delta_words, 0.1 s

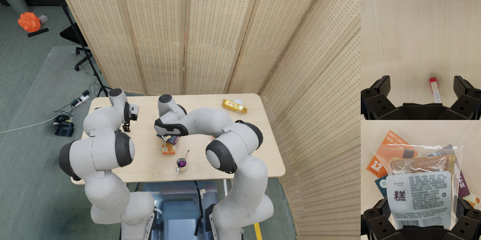R -67 1053 582, 0 100 -1, 58 -1 -81, 79. L -320 1033 607, 0 100 0, -1 0 -100, 85. Camera 1186, 1 85 53, 100 -1 0

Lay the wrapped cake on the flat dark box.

R left 1 down 13 away 2 tipaway 0 open 1 L right 0 tipaway 0 open 1
